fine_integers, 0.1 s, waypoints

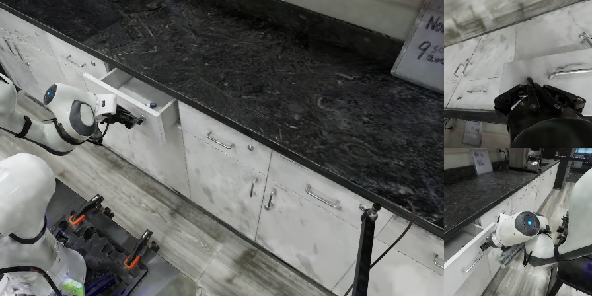R 546 247 -112, 63 -24 -74, 32 95 -2, 0. Camera 0 -492 790, 53 35 -77, 56 -83 0
54585,24715,-11174,3834,23782,-1825,0

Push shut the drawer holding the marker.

61847,24471,-11322,3026,22081,-2687,0
